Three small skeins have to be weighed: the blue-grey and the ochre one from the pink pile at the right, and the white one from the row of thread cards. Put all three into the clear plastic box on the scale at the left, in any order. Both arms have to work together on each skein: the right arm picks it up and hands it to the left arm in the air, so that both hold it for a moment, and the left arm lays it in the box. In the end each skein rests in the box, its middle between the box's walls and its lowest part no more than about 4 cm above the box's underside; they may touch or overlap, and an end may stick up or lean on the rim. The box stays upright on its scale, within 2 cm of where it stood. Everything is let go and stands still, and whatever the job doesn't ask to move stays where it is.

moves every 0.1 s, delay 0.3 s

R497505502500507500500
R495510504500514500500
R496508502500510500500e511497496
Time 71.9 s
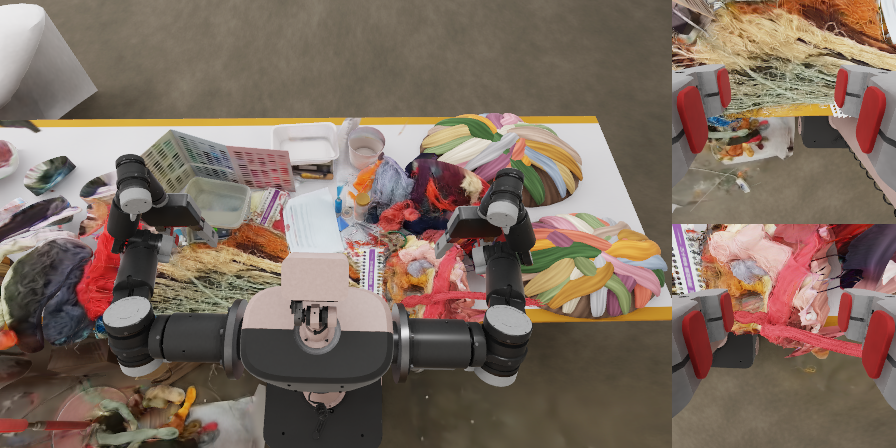C563 R599789373500600500600500500104e621736350 L391786380503600501600497497103e367734356

R496508502499510500494e515493495
R498511503499515499494
R497508502500511499505
R496508502500510500500
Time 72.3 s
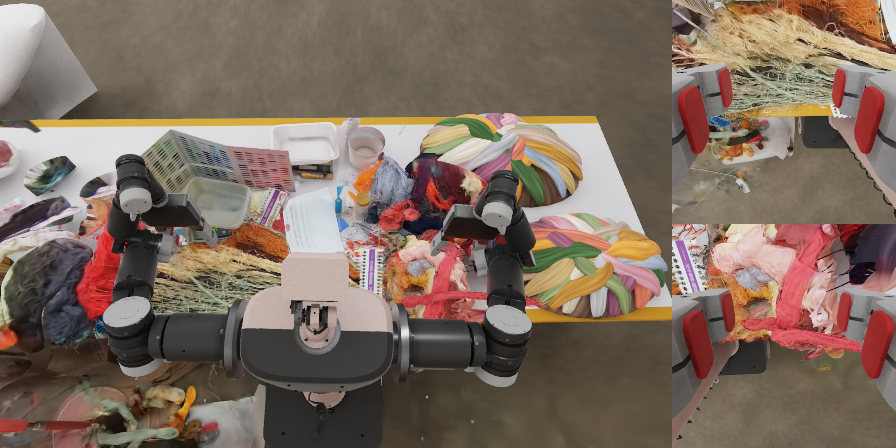C563 R597793375499600500599501484095e622737349 L391786380503600501600497497103e367734356

R495511504500514500500e505499498
R496509502499511500500e507496498
R498508501499511499494
R496510503500514499494
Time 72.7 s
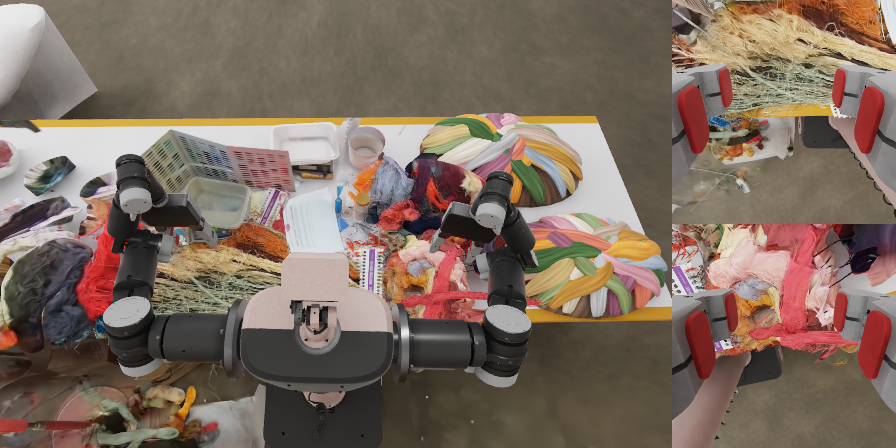C563 R594797377498600501593502465100e624738348 L391786380503600501600497497103e367734356

R496509503500510500500
R495509502499511500500
R494511502499514500500
R495508501500510500500
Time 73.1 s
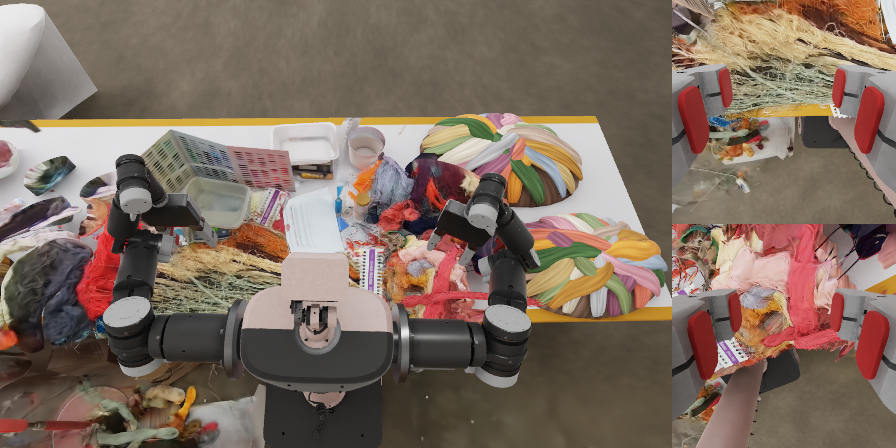C563 R594800378500600501586501450093e624739348 L391786380503600501600497497103e367734356

R495509501500511499493
R494511502500515499493
R495508500499510500505
R495508499500510500500
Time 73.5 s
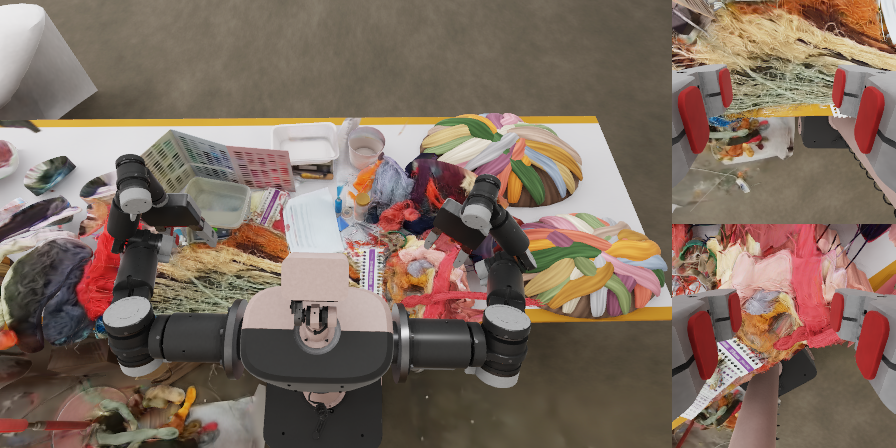C563 R592804379500600500577500436087e623741348 L391786380503600501600497497103e367734356

R493510500501515498500
R494508500501510499500
R494508499501510498494
R493510499502515497494
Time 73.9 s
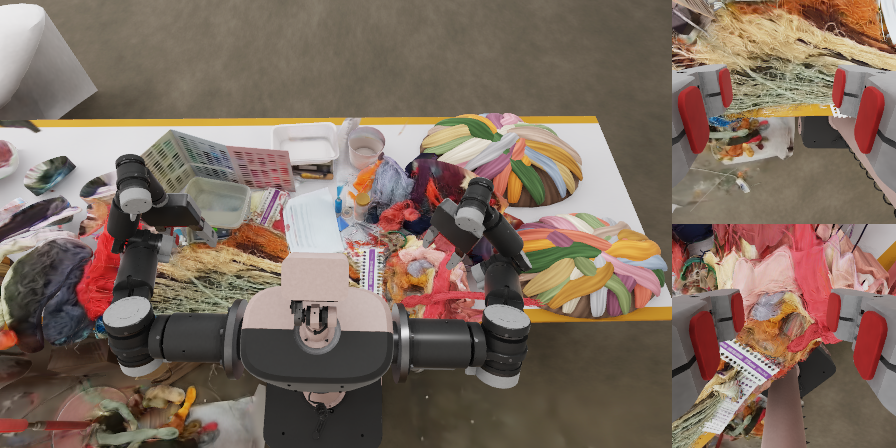C563 R589808379501600501560500420087e620745348 L391786380503600501600497497103e367734356

R494507498502509498500
R495506498502508498500
R494507498502512497500
R494507497501510498500
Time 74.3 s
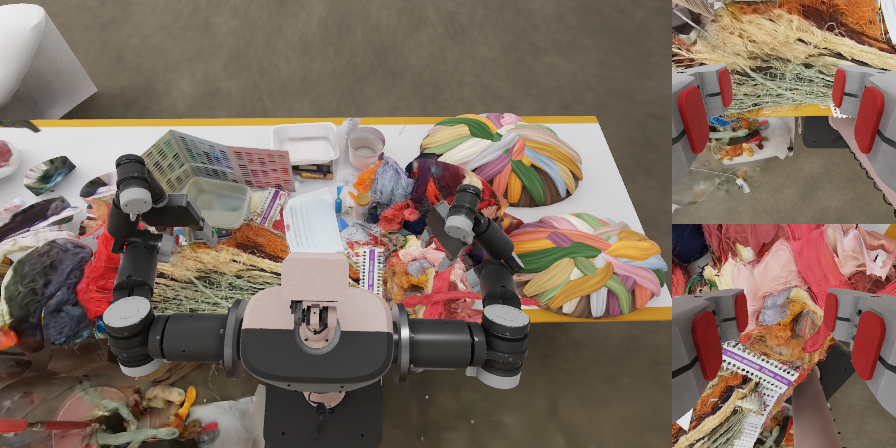C563 R587811380503600503548501412081e617748348 L391786380503600501600497497103e367734356

R494506498501508498495
R495506498501509498495
R495506497501509498500
R495506497501508498500
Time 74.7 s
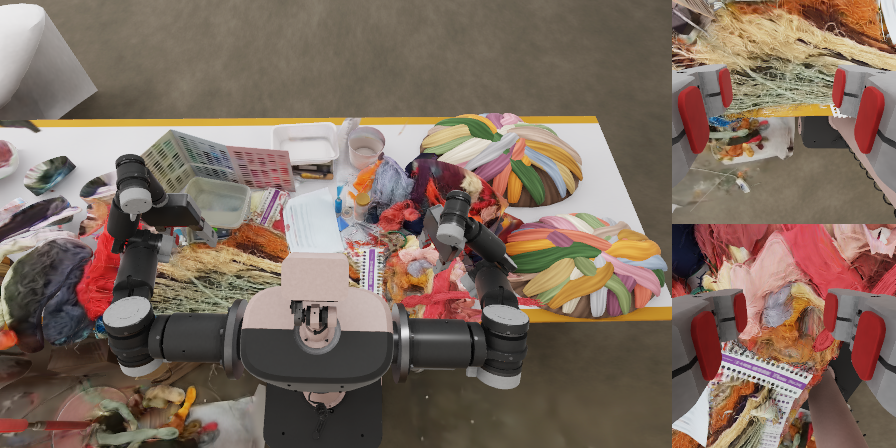C563 R584814379507600505535502406078e613751348 L391786380503600501600497497103e367734356

R495505498501507498500
R496504498501506499500
R497504498501505499500e497502500
R497504498501505499500
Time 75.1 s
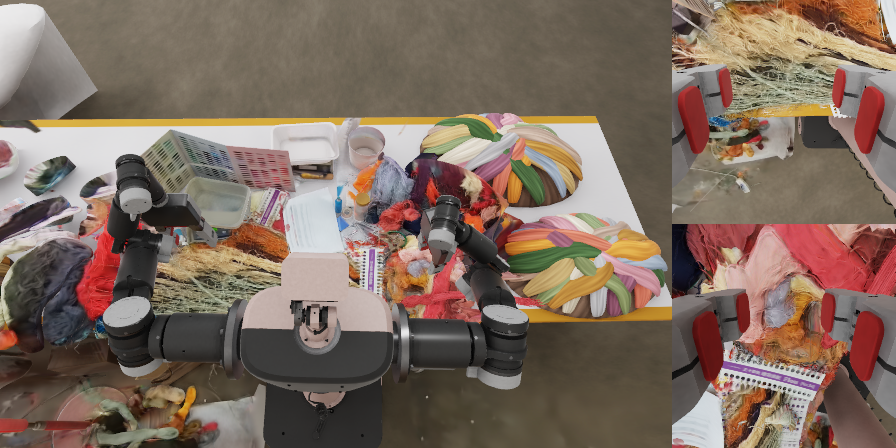C563 R582816378511599506521503402076e609753348 L391786380503600501600497497103e367734356

R498503499501505499500
R498503499501505499500
R498503499500503499500
R498502499500503499495
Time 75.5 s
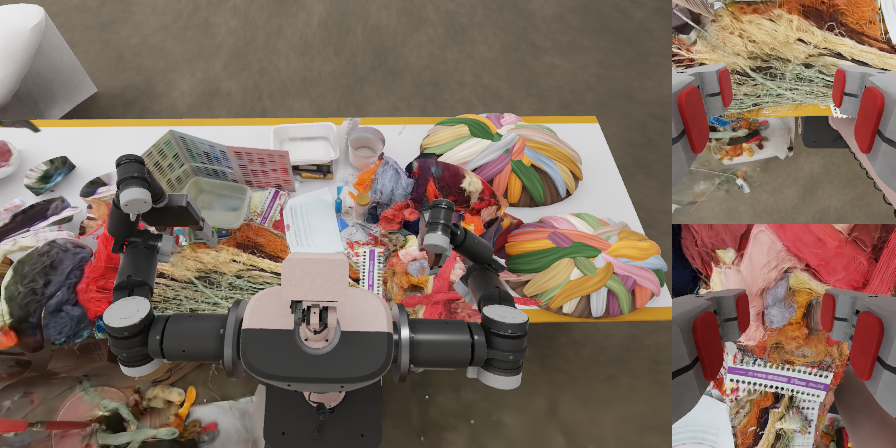C563 R581818378512599506514504401076e607754348 L391786380503600501600497497103e367734356

R498502499501504499495
R498502499501503499500
R499502499500502499500
R499502499500503499500
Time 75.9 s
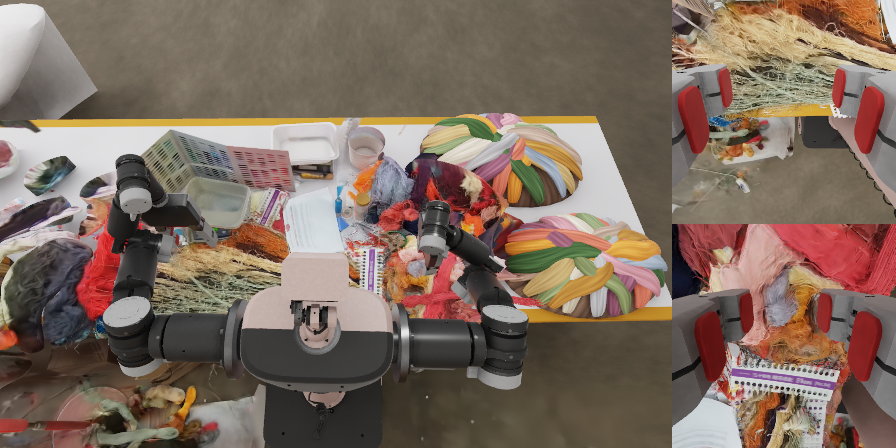C563 R580819377514599507508505400071e606755348 L391786380503600501600497497103e367734356

R499502499500503499500
R498501499500503499500
R498501499
R498502499501502499500
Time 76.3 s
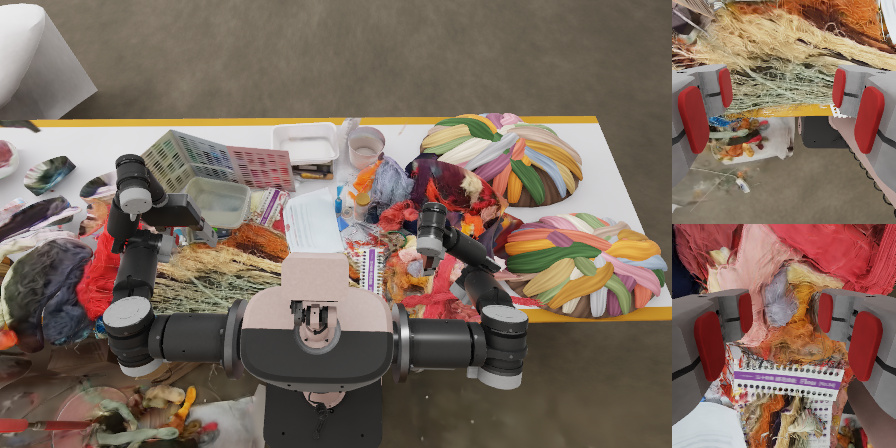C563 R579819377515599507505506400071e604755348 L391786380503600501600497497103e367734356

R499502499501503499500e493506498
R499502499500503500500
R498502499500503500500
hold
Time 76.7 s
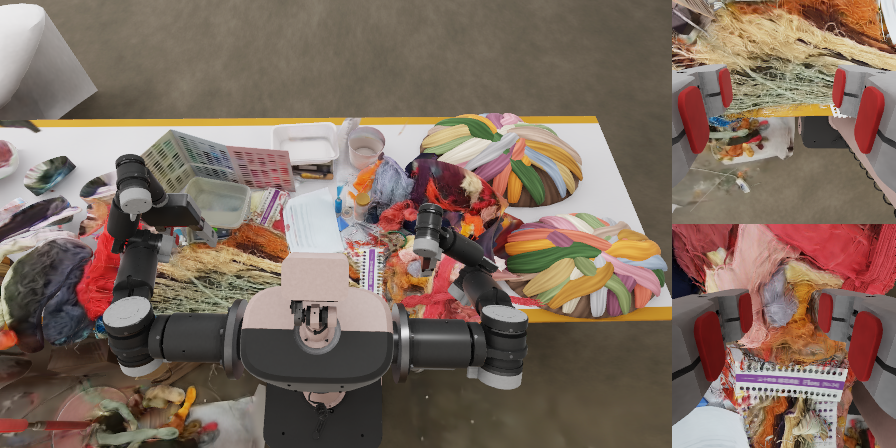C563 R579820377517598507502506400071e603756348 L391786380503600501600497497103e367734356

hold
hold
hold
hold
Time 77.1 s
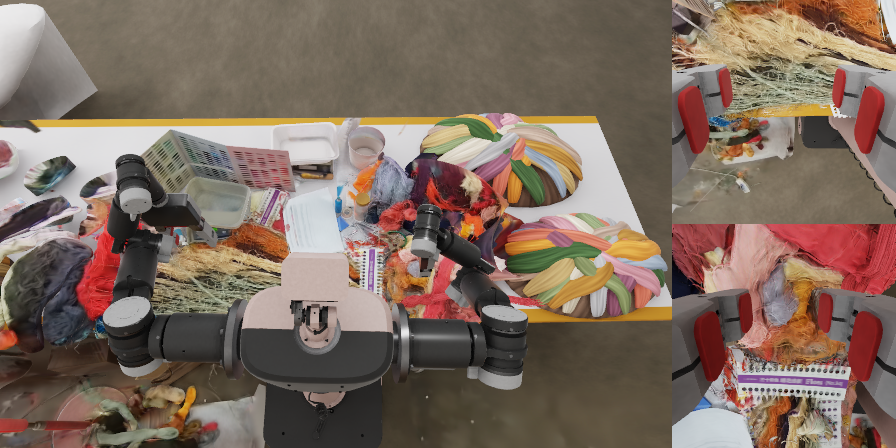C563 R578821377516598507499507400071e601758347 L391786380503600501600497497103e367734356

R499506497502501498489
R499511495504501496489
R498513493504500496500
R498508495503500498500
R499508495503500498489e490514490
R499512495504501496488e486518487
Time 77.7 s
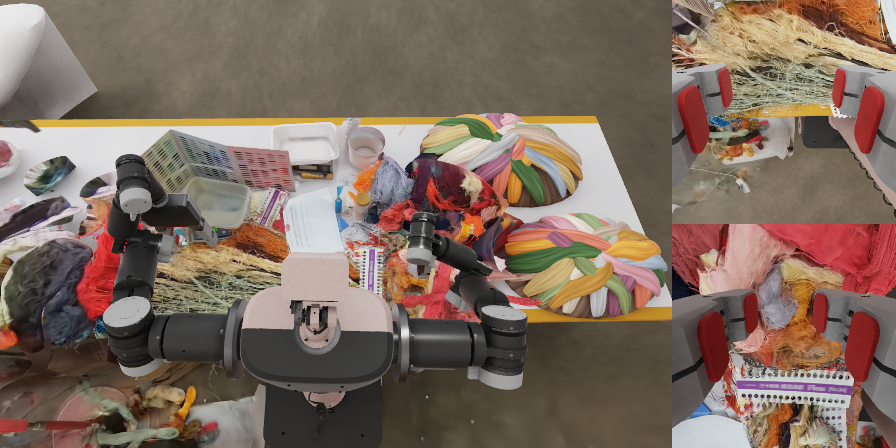C563 R578824376521597510497510401060e600760346 L391786380503600501600497497103e367734356

R497514492504500496500
R498509495502500498500
R499509498
R499512501e497510490
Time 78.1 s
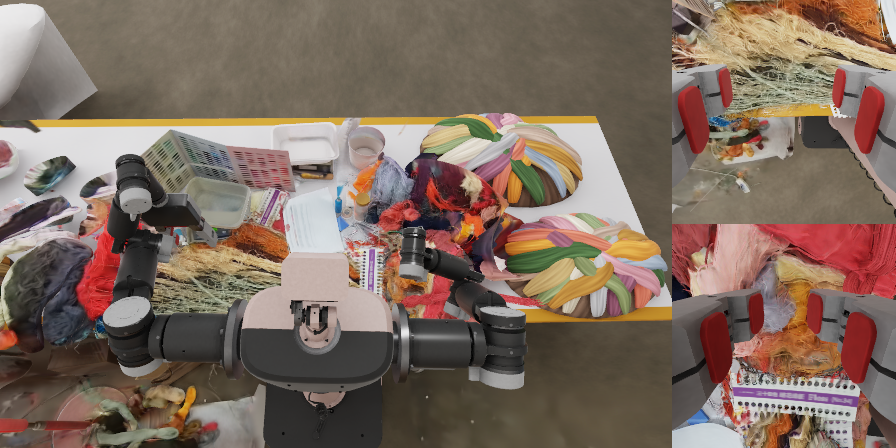C563 R578828374525596515497516401048e596766342 L391786380503600501600497497103e367734356

R501514501e496513487
R500515500
R500509500
R501508501
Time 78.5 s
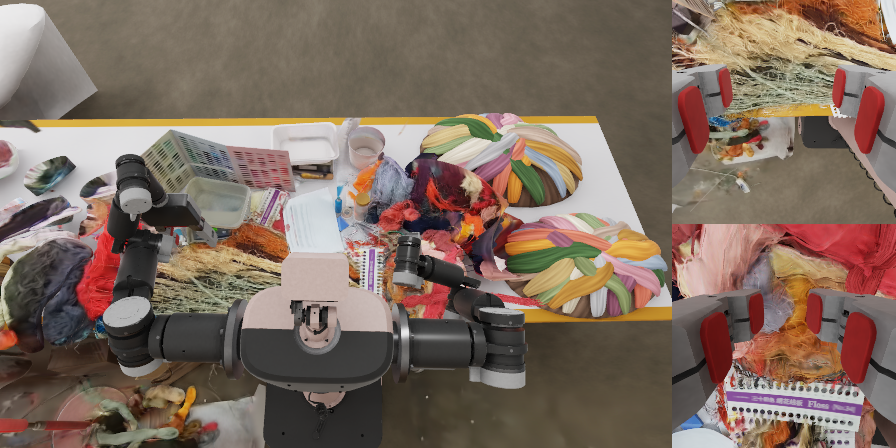C563 R577832373527595516498517402048e595770338 L391786380503600501600497497103e367734356

R500512501e493512487
R501510500e489514484
R499509497
R499510498
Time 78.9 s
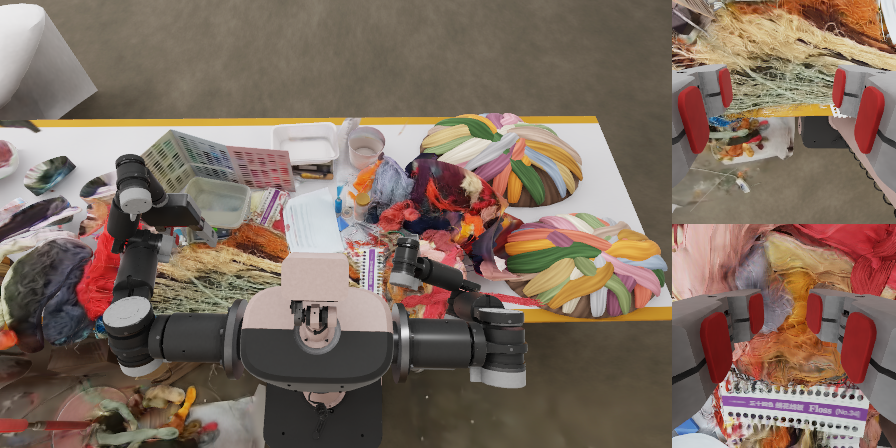C563 R577838374526595517498518402048e595773335 L391786380503600501600497497103e367734356

R500509498
R501508497e492510485
R501506495e488512482
R499506492
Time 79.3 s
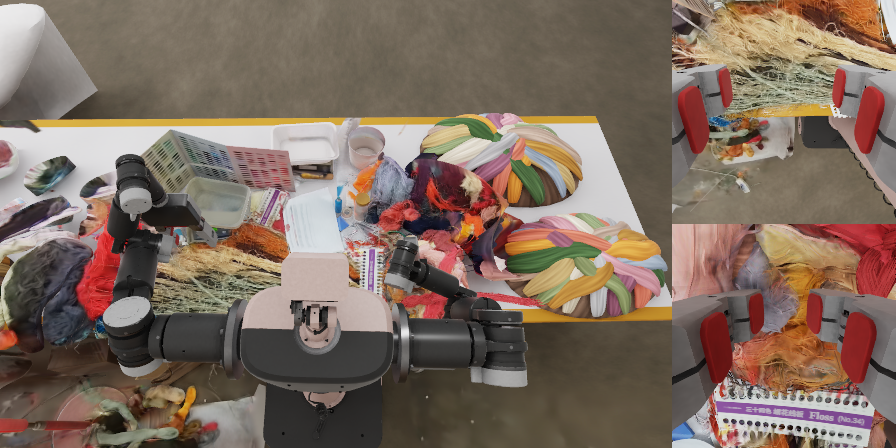C563 R577841374526595516497518402048e593776331 L391786380503600501600497497103e367734356

R499504492
R500502492
R500501493e489508486
R500501495e487508485
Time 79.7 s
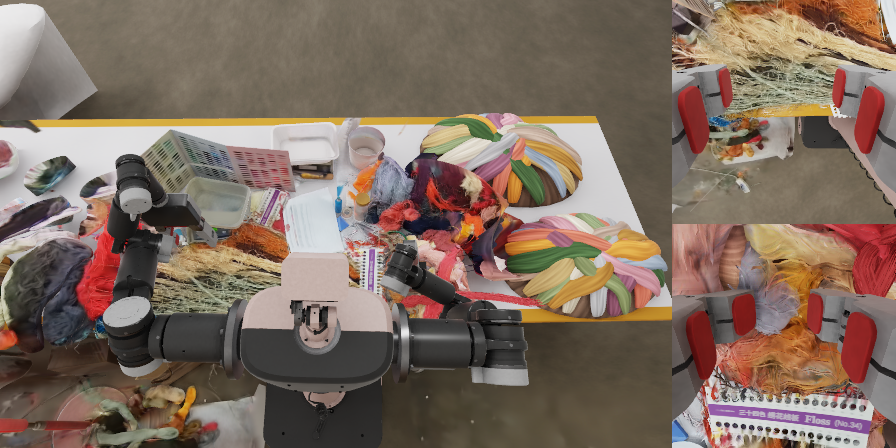C563 R576843372526595517497518402049e589779326 L391786380503600501600497497103e367734356

R499496497500500503506
R499489501500499507507
R499487502500499508520
R499487503500499508522e496502496
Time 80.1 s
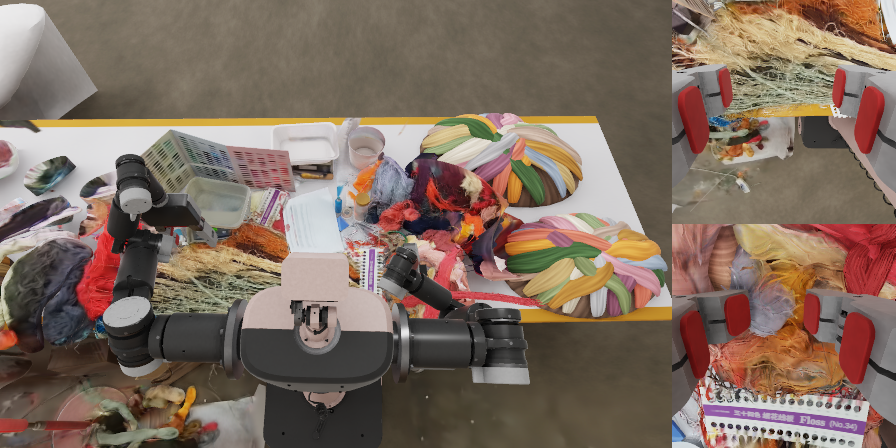C563 R576843370525595517498518402053e587781322 L391786380503600501600497497103e367734356

R500493502500499505507e493502495
hold
hold
hold
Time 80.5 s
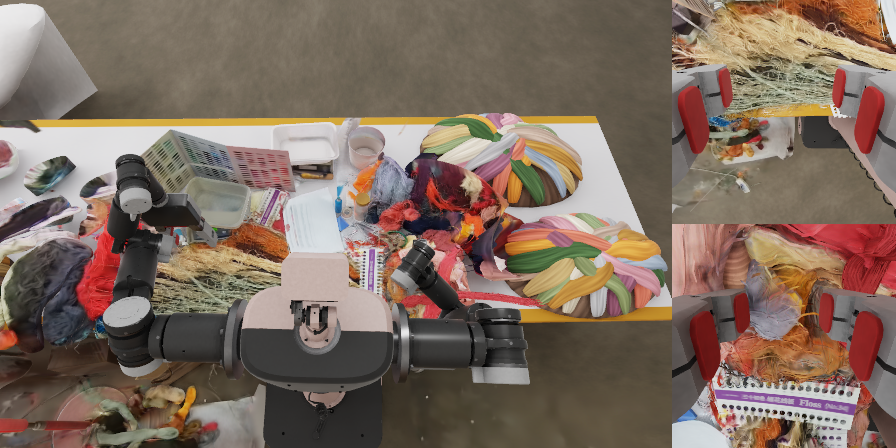C563 R577838371515597517498518402073e588781322 L391786380503600501600497497104e367734356

hold
R500501500
R499502500
R500502500
R500502500e491502493
R500503501500501500500e489503492
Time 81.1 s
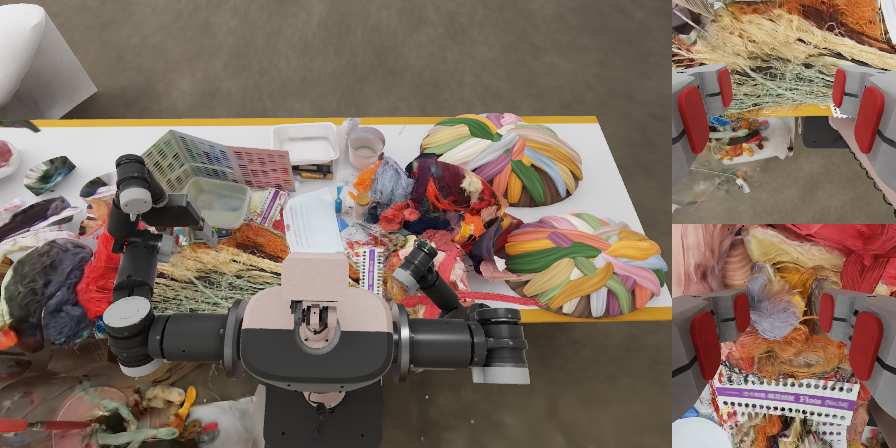C563 R577838370514597517498517402073e587782321 L391786380503600501600497497104e367734356

R498503500
R499503500
R500503500500501501500
R500502500
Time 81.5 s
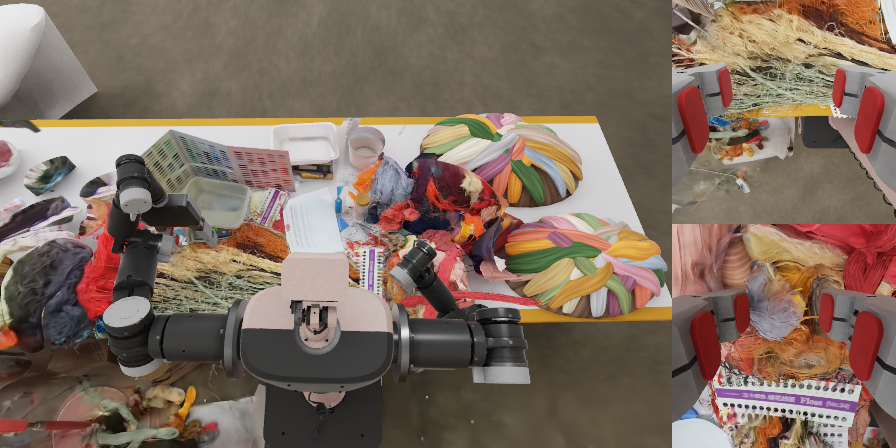C563 R577839371515597517497518402073e585782319 L391786380503600501600497497104e367734356

R500502500e491502493
R500503501e489502492
R498503500
R499502500
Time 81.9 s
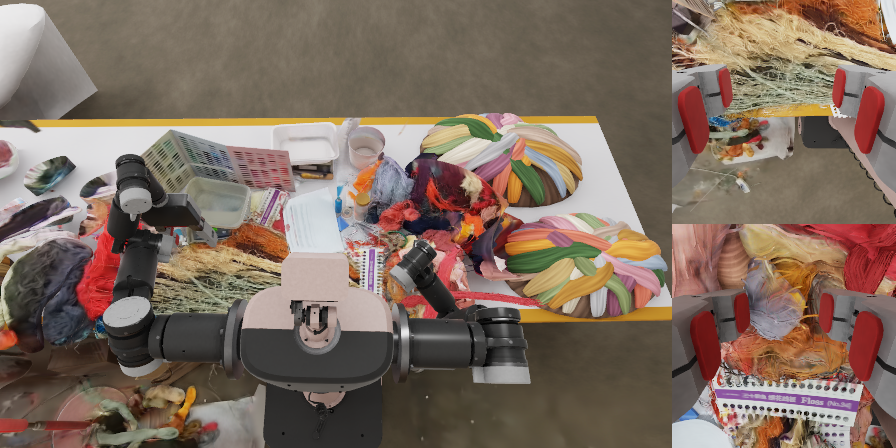C563 R577840371514598517496518402073e584783318 L391786380503600501600497497104e367734356

R500502500500501501500
R500503500
R500503500
R500503501e494501494
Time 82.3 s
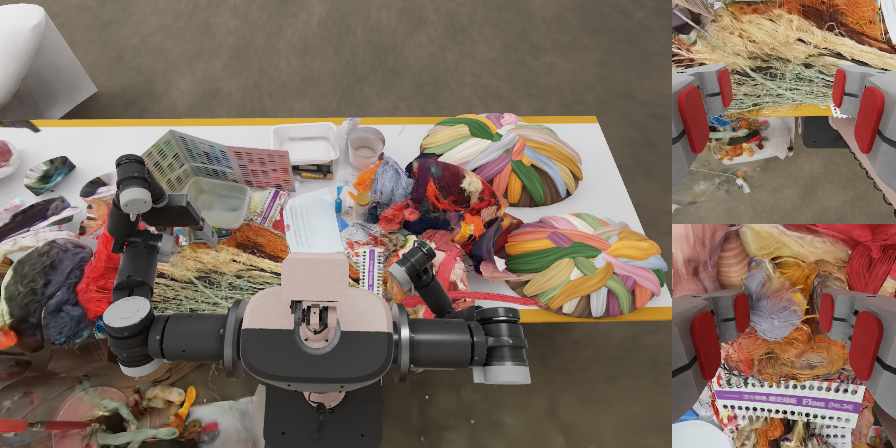C563 R576841371514598517496518402073e582783317 L391786380503600501600497497104e367734356

R500502501e493501494
R499502499500501501500
R500503500
R500503500
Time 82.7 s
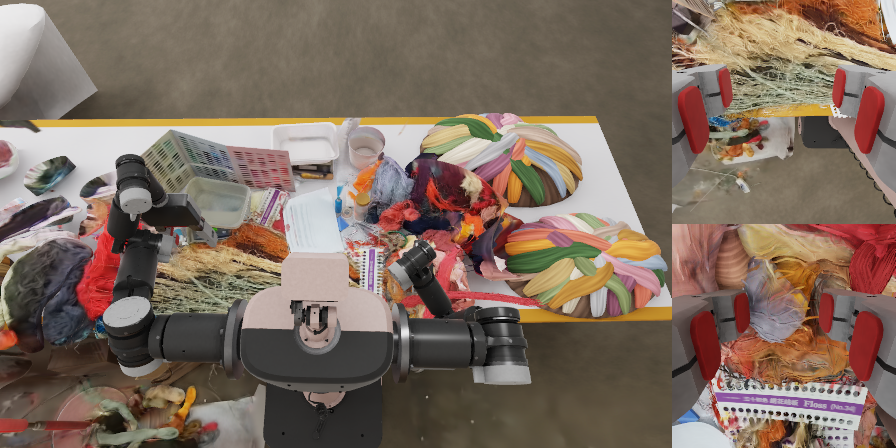C563 R576842371513598517495518402073e581784316 L391786380503600501600497497104e367734356

R500502500500501501500
R500503501
R500502500
R501501500
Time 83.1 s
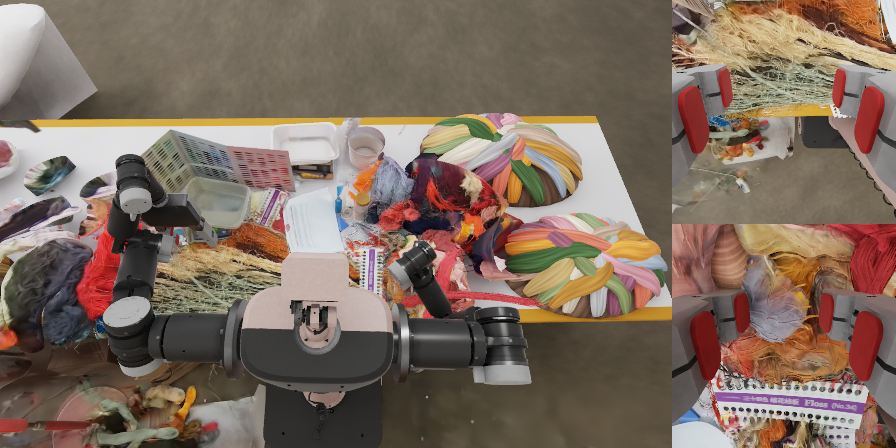C563 R576843371512598517494518402073e581784315 L391786380503600501600497497104e367734356

R501502500
R500503500
R500503500
R500503500
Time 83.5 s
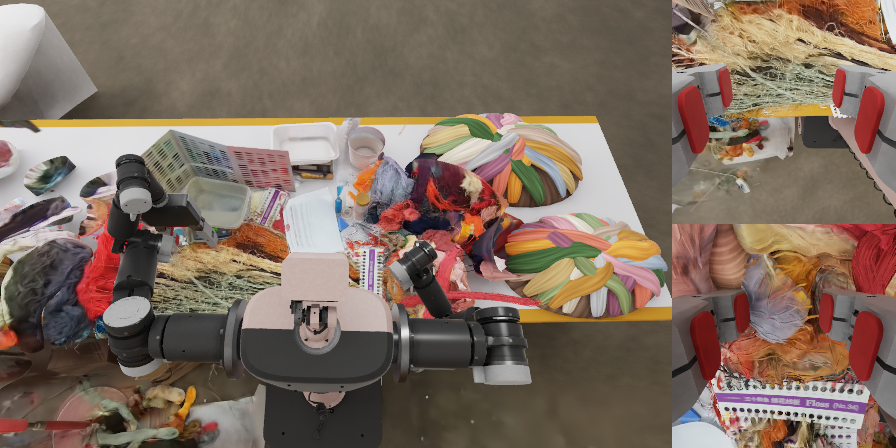C563 R576844372512598517494518402073e581784314 L391786380503600501600497497104e367734356

R500503500e496501496
R501502500e496501496
R500502499
R500503500
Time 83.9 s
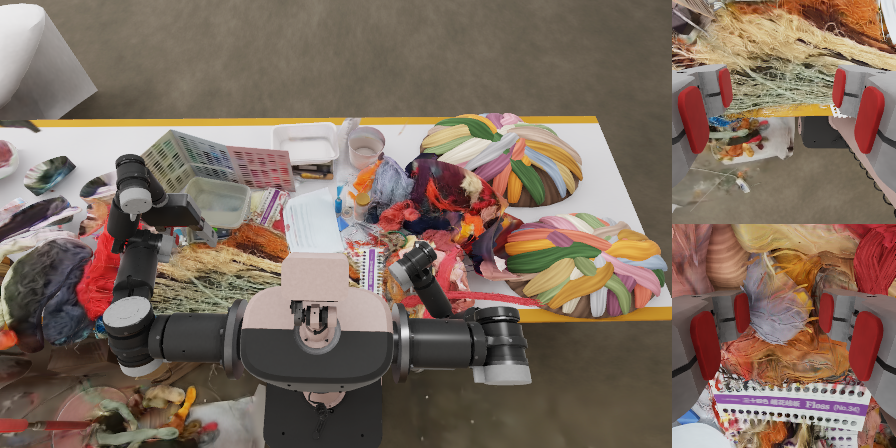C563 R576845372512598517494518402073e581784313 L391786380503600501600497497104e367734356

R500503500
R500502500
R500502500
R500503500
